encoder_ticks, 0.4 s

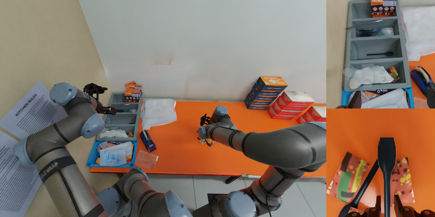R joints -74 -104 -125 -42 90 -47, 479 -306 21, 0 0 -100, 89 -46 0, 22. L joints -45 -54 -111 -86 70 42, 374 361 409, 46 -3 -89, -2 -100 2, 88. Camera -80 46 975, 66 1 -75, 2 -100 0
1208,869,626,1575,3072,1517,22,1531,1435,784,1068,2847,2528,88

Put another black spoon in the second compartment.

1208,867,625,1579,3072,1517,0,1531,1435,784,1068,2847,2528,88
